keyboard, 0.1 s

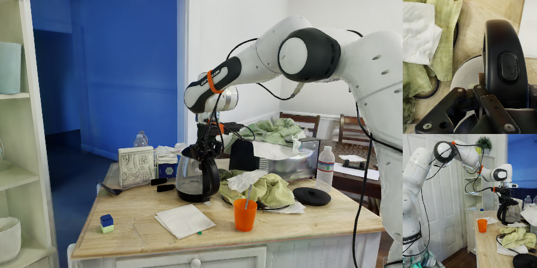R 24 345 998, 0 100 0, -82 0 -57, 40. Camera 493, 0 22 98, 100 -2 0

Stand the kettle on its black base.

> r15 i1 x40
